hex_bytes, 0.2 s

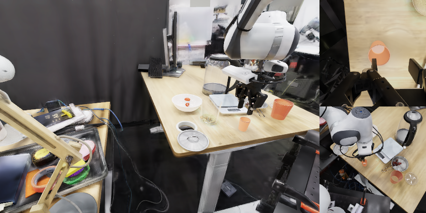R 351 322 558, 1 100 0, -22 0 97, 54. Camera 411, 0 48 88, 100 1 0

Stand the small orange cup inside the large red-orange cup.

81E7F989C7F78197FF980
